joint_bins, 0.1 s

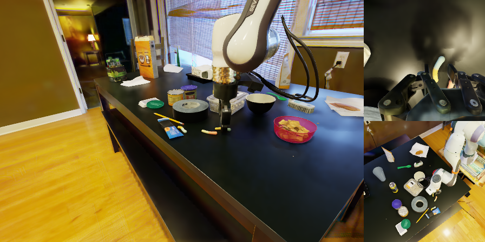R joints 2 35 4 -127 -9 161 -31, 522 61 15, -2 0 -100, -71 71 1, 41. Camera 170 510 324, 72 -54 -45, -62 -78 -6

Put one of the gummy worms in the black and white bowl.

128 128 128 128 128 128 128 105
